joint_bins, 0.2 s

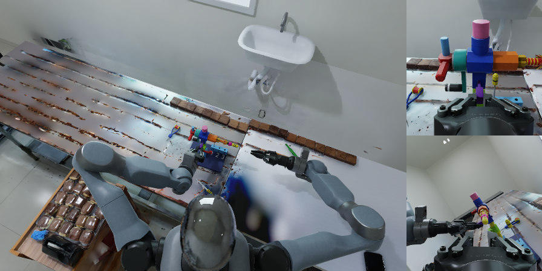R joints -141 -19 84 83 109 -2 -68, 496 -205 198, 24 97 -1, 81 -21 -55, 24. L joints 118 56 -74 -128 -123 -20 -53, 540 49 148, 85 -23 -48, -27 -96 -2, 13. Camera -125 12 1229, 56 2 -83, 7 -100 2

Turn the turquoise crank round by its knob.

128 128 128 128 128 128 128 62 127 126 124 132 119 136 134 0
